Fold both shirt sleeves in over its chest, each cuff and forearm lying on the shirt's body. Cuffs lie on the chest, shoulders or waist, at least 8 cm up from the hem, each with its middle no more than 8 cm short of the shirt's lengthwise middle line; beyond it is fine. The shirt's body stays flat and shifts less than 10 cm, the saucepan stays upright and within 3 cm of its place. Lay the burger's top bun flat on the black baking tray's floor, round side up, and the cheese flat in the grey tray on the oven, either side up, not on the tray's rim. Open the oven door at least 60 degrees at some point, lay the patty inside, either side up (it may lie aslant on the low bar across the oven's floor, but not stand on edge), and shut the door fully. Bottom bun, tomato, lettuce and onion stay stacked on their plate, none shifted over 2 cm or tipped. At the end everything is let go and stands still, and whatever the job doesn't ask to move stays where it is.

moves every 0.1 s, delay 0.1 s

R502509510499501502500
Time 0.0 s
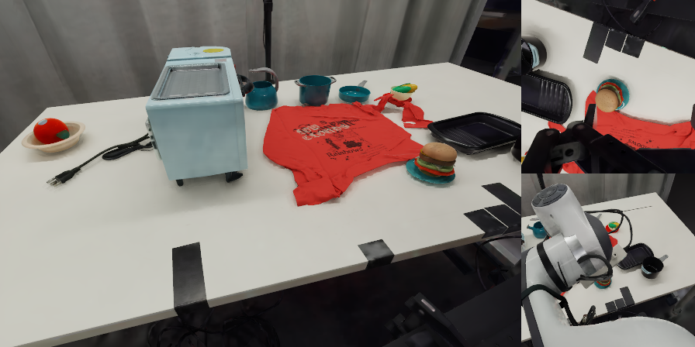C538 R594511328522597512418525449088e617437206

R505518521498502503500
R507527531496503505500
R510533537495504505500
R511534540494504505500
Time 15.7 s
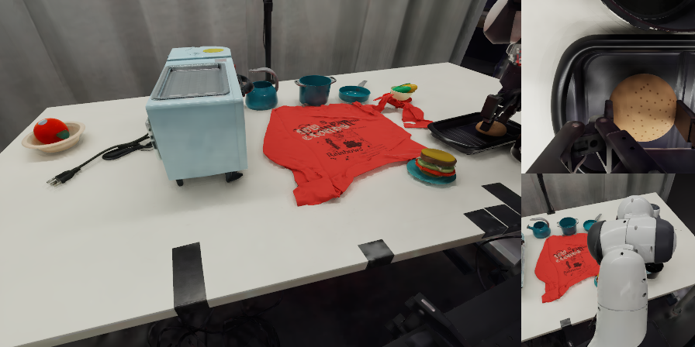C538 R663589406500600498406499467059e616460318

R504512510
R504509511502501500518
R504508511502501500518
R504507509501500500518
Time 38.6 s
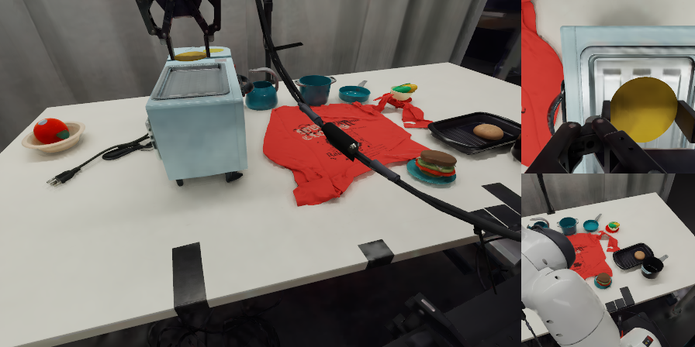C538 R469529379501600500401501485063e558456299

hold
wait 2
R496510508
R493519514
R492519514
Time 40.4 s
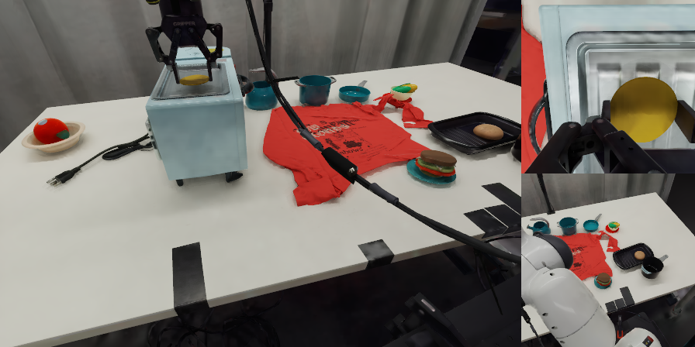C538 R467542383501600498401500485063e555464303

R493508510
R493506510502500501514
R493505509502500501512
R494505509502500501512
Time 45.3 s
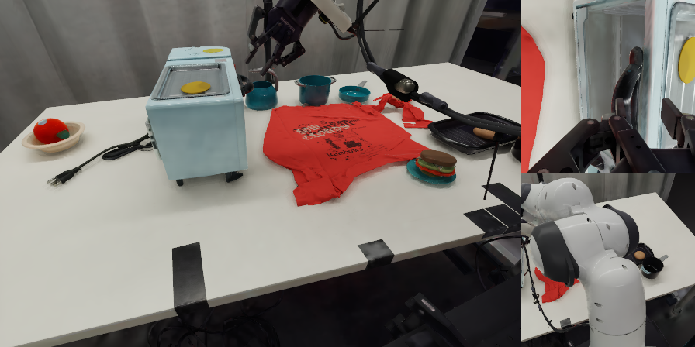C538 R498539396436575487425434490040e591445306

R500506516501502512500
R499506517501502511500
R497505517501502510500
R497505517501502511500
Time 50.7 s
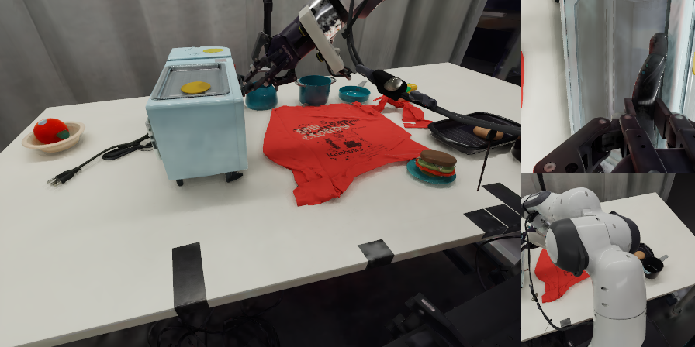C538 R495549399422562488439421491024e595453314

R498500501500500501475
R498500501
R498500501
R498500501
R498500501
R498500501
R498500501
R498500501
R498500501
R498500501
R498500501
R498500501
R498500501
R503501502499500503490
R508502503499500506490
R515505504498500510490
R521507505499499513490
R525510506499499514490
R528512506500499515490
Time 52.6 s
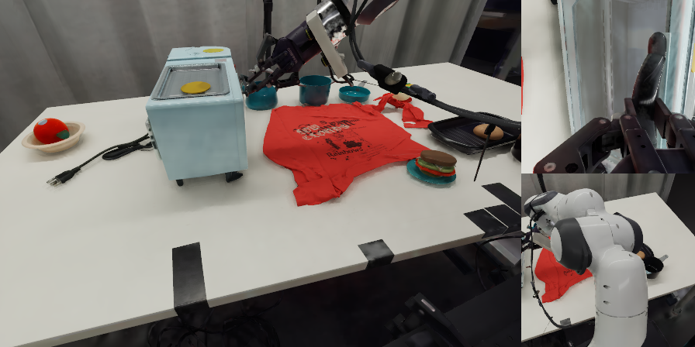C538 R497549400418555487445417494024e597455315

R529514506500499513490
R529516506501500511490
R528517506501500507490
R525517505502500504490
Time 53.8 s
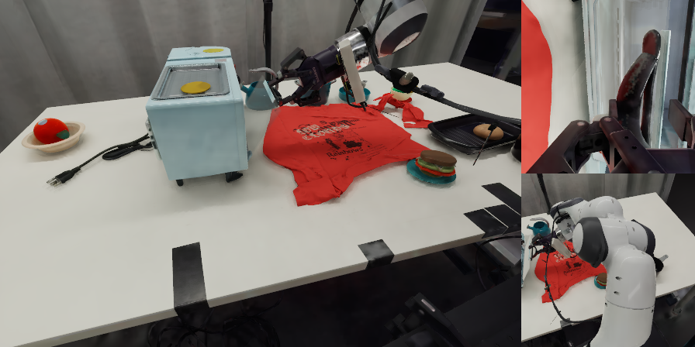C538 R509557402410542487458409496057e607461320

R501497499501499501526
R501497498501499500516
R500497498500499500507
R500497498
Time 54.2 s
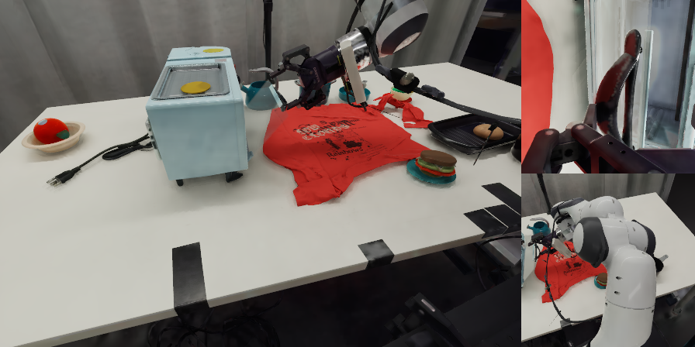C538 R510557402410542487458409494088e607461320

R499497497
R499498497
R499498497
R499498497
R499498497
R499498497
R497503497500500497500
R496509497500500494500
R500519498501500491500
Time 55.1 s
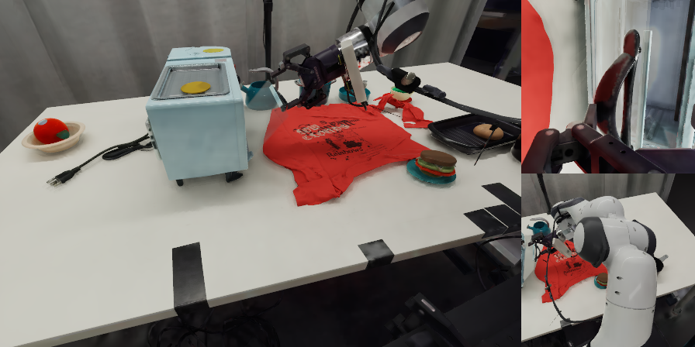C538 R510557402411543487458410493088e607461320

R504529499501500488500
R507538501501501487500
R509542502501502486500
R507535503501502489500
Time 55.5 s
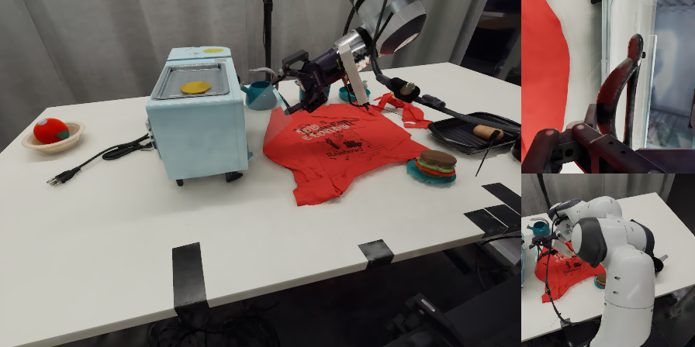C538 R511562402414550486451413492088e606462320

R505534503501502490500
R504531503501502491500
R504530504501502491500
R503526504501502492500
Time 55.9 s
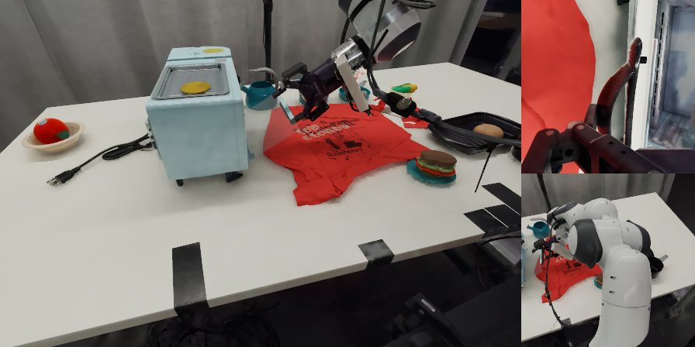C538 R513569401418556486445417491088e604463321

R503524505501502493500
R502521505501502493500
R502520505500502494500
R502520506500502494500
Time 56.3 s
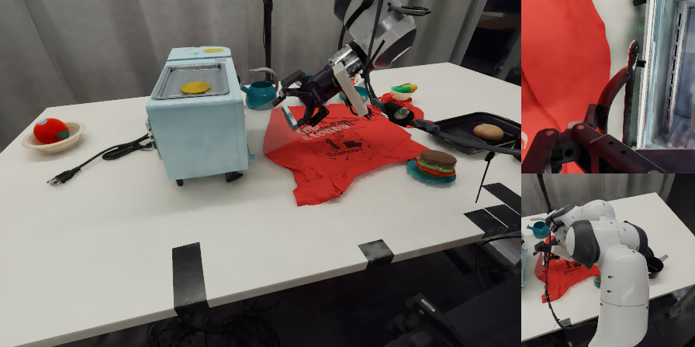C538 R513574401421559487442419490088e603464322

R502519506501502494500
R501519507501503494500
R501516508501503495500
R501513508501502496500
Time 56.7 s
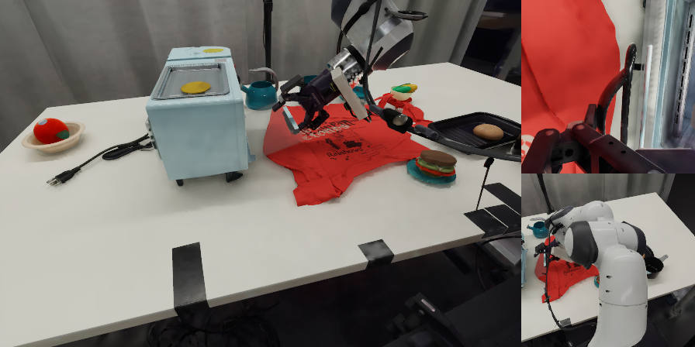C538 R514577400422561487439421490088e602465322

R501510508501502496500
R501509508501502496500
R501508508501502497500
R501508508500502497500
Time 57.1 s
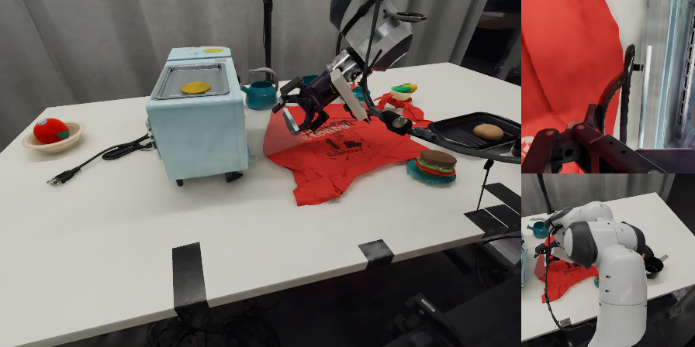C538 R514578400423562487439422490088e601465322

R500507508500502497500
R500505507
R499502505
R499500504
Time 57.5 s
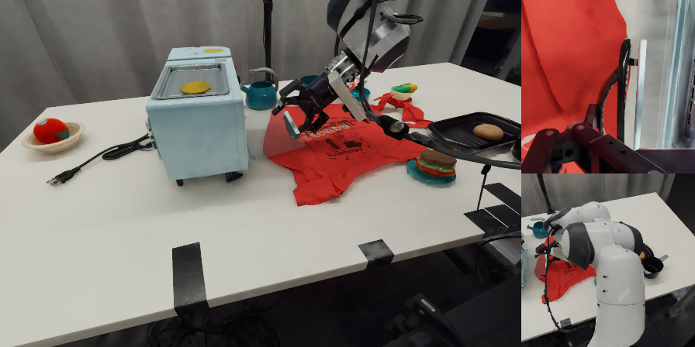C538 R514580402424564488436423491088e600466323

R499499502
R499498501
R499498500
R499498500
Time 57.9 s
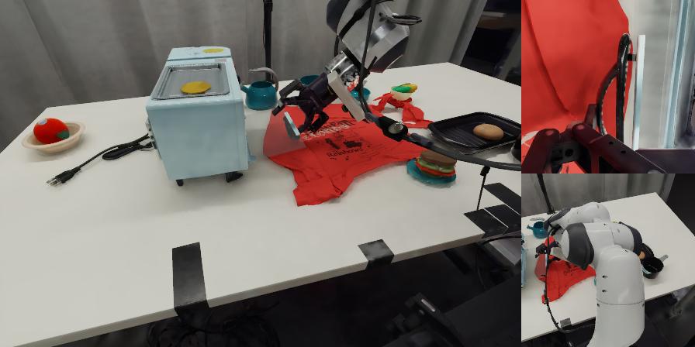C538 R514580402425565488436424491088e600466323

R499498500
R499498500
R499498500
R499498500
R499498500
R499498500
R499498500
R499498500
R508496502
R518494503
R530488504501500500500
R541483502501499500500
R551469494505495497500
R558459487510492494500
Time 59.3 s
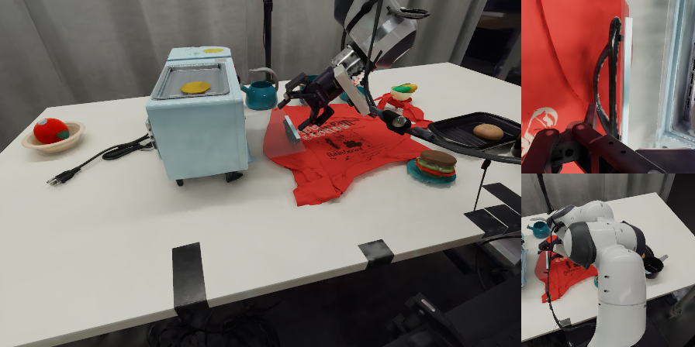C538 R519576407424564491436423491088e602464321

R565455476514489490500
R569454466516488487500
R555470464511490489491
R554483460509491490491
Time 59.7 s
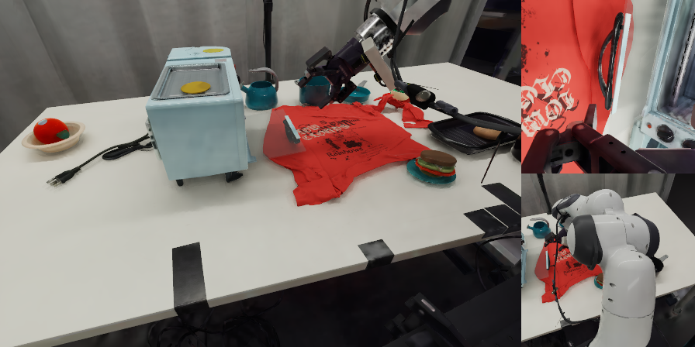C538 R533562408428570495433429477087e606453314

R554495458508491490494
R559502458509491490500
R550505464507493492500
R551506465508494492500
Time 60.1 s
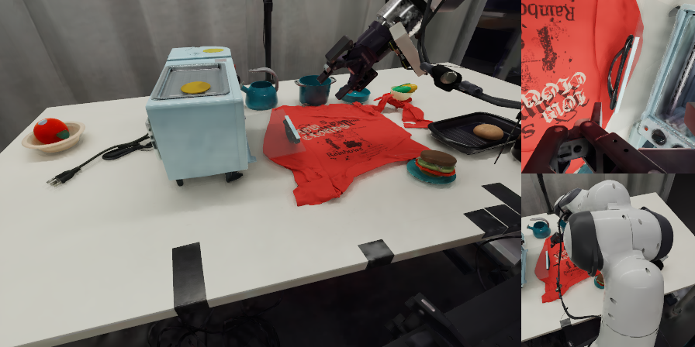C538 R543556402434575497430437467079e606443305

R552507464509493492500
R557508462510493491500
R548508466508494493500
R549507466508495493500
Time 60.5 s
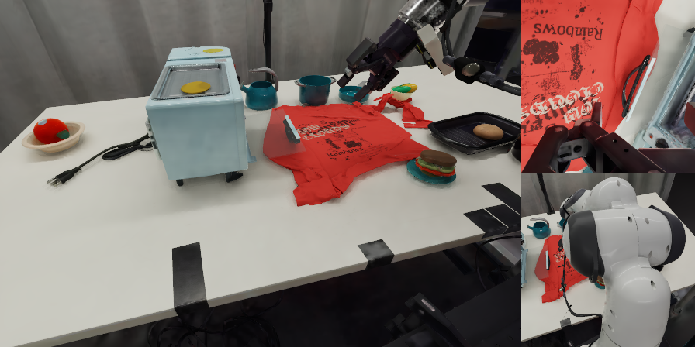C538 R554556396438578500429443459079e607438299

R550507465509494493500
R554507463511494492500
R545506467508495494500
R546505465509495494500
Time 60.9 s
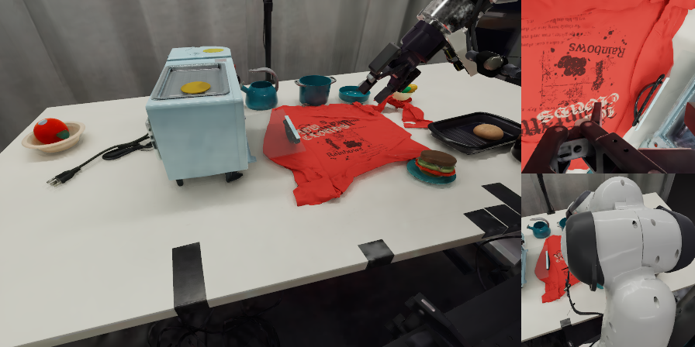C538 R565557390443582503428451451079e608434292

R547504465509495493500
R553505463511494493500
R543504467508496494500
R545504466509496494500
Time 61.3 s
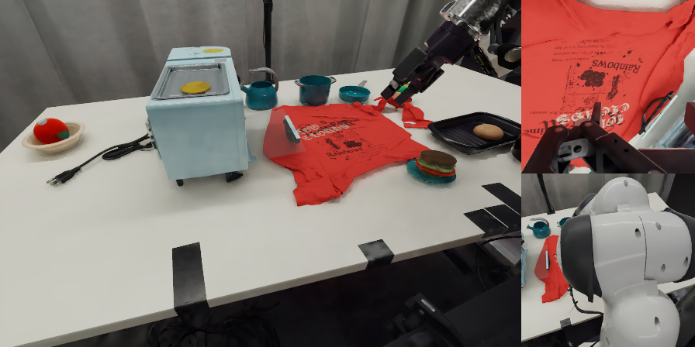C538 R576558385447584508428459444079e607431286

R546504465509495494500
R551505462510494493500
R543505466508495494500
R544507466509495494500
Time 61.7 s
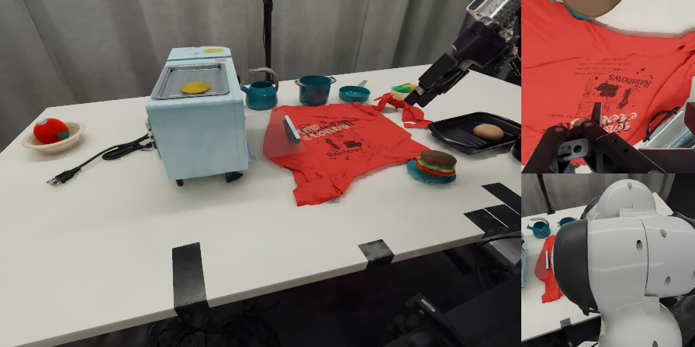C538 R586558380451586512428468438079e607428280

R544509465511494493500
R549512463512493492500
R544522464510494493500
R536529468508495494500
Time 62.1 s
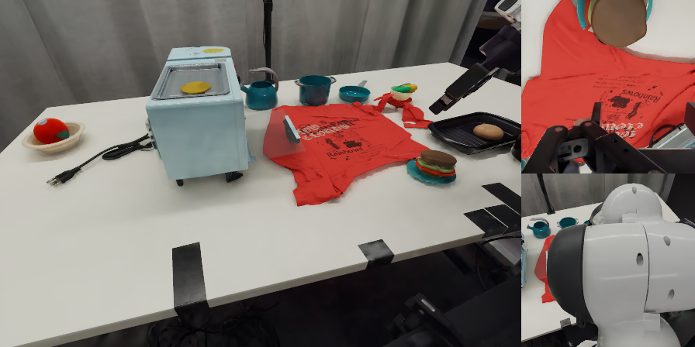C538 R597560374455587518430478432079e606427276

R527533473506496495500
R522532477504497496500
R517527481502498497500
R514526484
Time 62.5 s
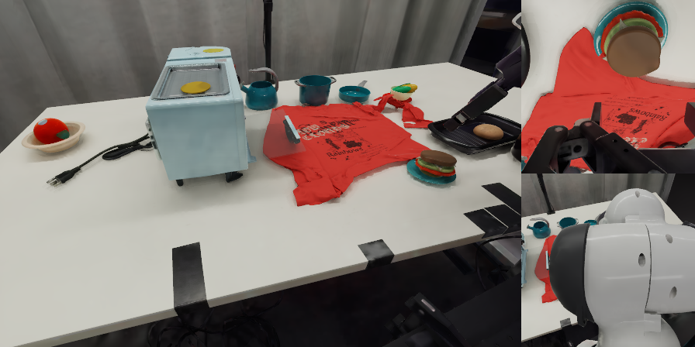C538 R603566370458588522431485429079e607427276

R511524487
R509523487
R508522488
R507520489
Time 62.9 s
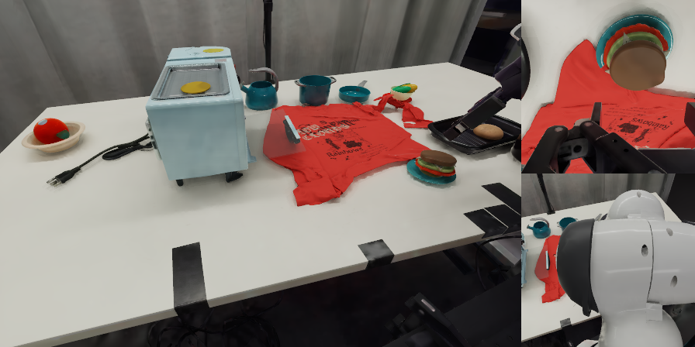C538 R604570369458588523431485429079e608428279

R506519491
R505519492
R505517492
R505515492
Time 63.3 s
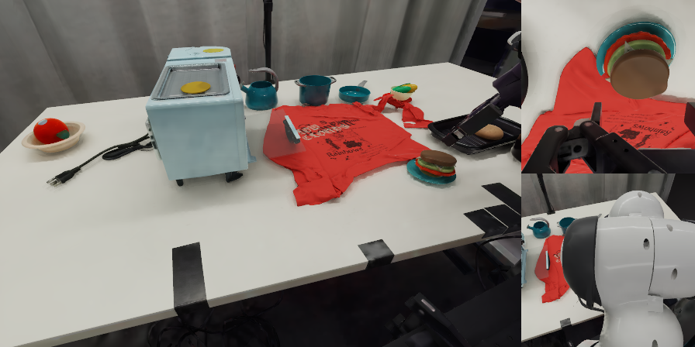C538 R604573369458588523431485429079e610429281

R505512492
R506510492
R506509492
R506509491
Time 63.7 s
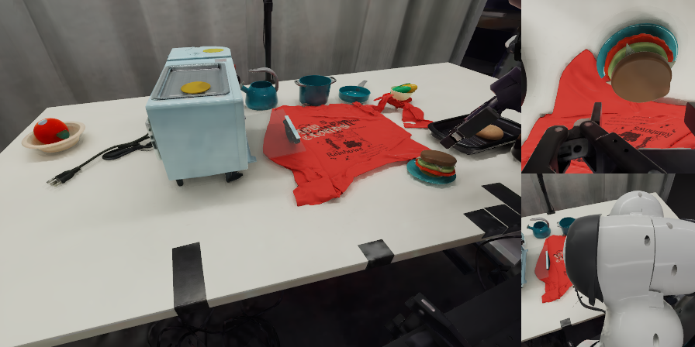C538 R604575369458588523431485429079e610429283

R505508491
R504506491
R503503493
R503500496
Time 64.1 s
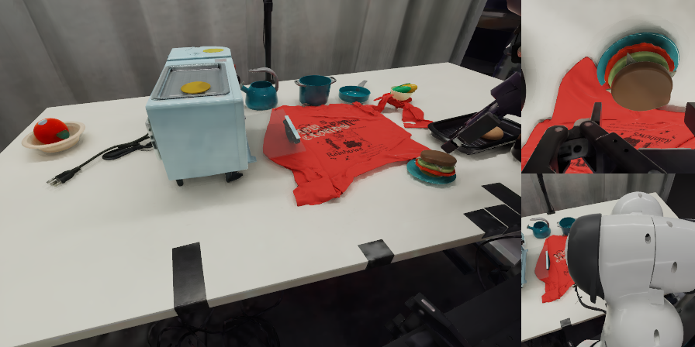C538 R604577367459588522432486428079e611430283

R502498498
R502498500
R501497500
R500497500
